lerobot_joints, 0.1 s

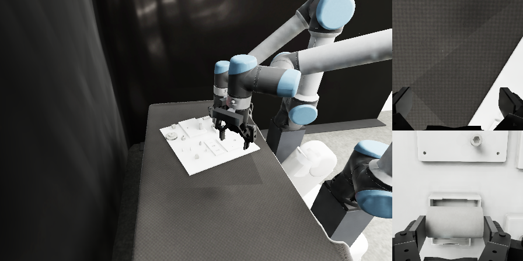R joints -198 -90 134 -134 -90 -127, 404 -243 75, -1 0 -100, 95 32 -1, 54. L joints -213 -92 113 -111 -90 -78, 449 119 207, 0 0 -100, 71 -70 0, 85. Camera 672 709 696, -12 -81 -57, -99 15 -1
{"right_j1.pos": -198.4, "right_j2.pos": -89.7, "right_j3.pos": 133.9, "right_j4.pos": -133.8, "right_j5.pos": -90.2, "right_j6.pos": -126.7, "right_grip.pos": 64, "left_j1.pos": -212.9, "left_j2.pos": -92.1, "left_j3.pos": 113.3, "left_j4.pos": -110.7, "left_j5.pos": -90.0, "left_j6.pos": -78.2, "left_grip.pos": 100}

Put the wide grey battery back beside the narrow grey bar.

{"right_j1.pos": -198.9, "right_j2.pos": -89.4, "right_j3.pos": 133.5, "right_j4.pos": -133.8, "right_j5.pos": -90.2, "right_j6.pos": -127.2, "right_grip.pos": 17, "left_j1.pos": -212.9, "left_j2.pos": -92.1, "left_j3.pos": 113.3, "left_j4.pos": -110.7, "left_j5.pos": -90.0, "left_j6.pos": -78.2, "left_grip.pos": 100}
